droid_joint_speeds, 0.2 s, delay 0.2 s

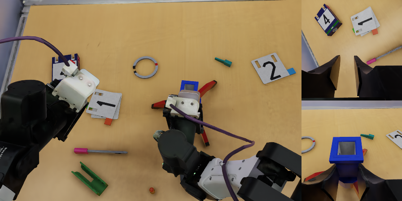R joints 58 121 56 60 66 1, 371 2 93, 99 -13 -4, -13 -99 6, 31. L joints -12 58 52 -34 -2 29, 297 268 190, 75 -12 -64, -46 -80 -39, 28. Camera 2 -2 854, 43 12 -90, 6 -99 -10

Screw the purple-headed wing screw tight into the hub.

[-0.01, 0.00, 0.00, -0.03, -0.01, 0.03, 0.81, 0.00, 0.00, 0.00, 0.00, 0.00, 0.00, 0.66]
